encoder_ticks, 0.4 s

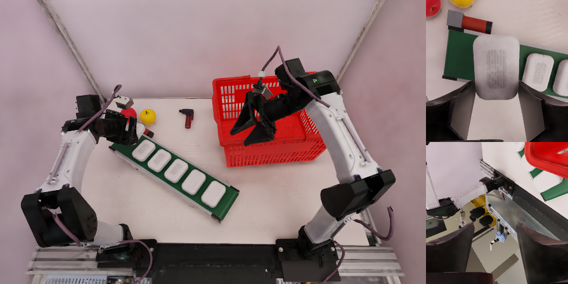R joints 19 96 113 -84 -50 29, 241 -76 346, 0 80 -59, 2 -59 -80, 63. L joints 9 82 71 -40 21 23, 362 314 192, 64 -28 -72, -38 -93 3, 60. Camera -140 -8 872, 56 2 -83, 0 -100 -2
2259,3141,3339,1093,1482,2376,63,2150,2984,2856,1598,2285,2308,60

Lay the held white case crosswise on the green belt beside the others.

2259,3141,3339,1093,1482,2376,62,2220,3065,2856,1649,2367,2472,19
